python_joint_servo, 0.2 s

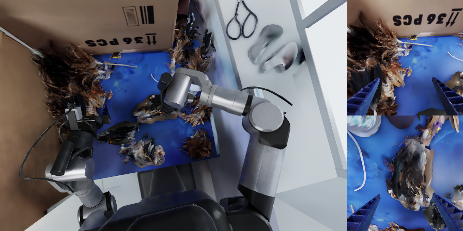R joints -90 -49 86 -88 -95 64 68, 410 -91 105, 1 8 -100, -99 17 0, 103. L joints -8 8 8 -139 16 83 93, 439 213 194, 81 -15 -56, -16 -99 2, 103. Camera 283 -43 919, 7 -10 -99, -20 -98 8
right.servo_j([-1.574, -0.862, 1.498, -1.529, -1.650, 1.124, 1.182])
right.gripper.move(0.103)
left.servo_j([-0.142, 0.139, 0.141, -2.420, 0.282, 1.455, 1.615])
left.gripper.move(0.103)

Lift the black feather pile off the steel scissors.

right.servo_j([-1.567, -0.843, 1.514, -1.516, -1.625, 1.117, 1.193])
